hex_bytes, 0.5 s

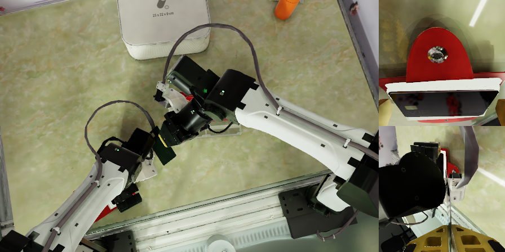R -53 641 73, -60 68 -43, 57 73 37, 1. L -197 779 -31, -30 94 -19, 48 -2 -88, 92. Camera 808, 0 99 17, 100 0 0

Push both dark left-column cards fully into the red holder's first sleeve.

8007FD7FD800800800FFF80080A7FA7FB8027FD000
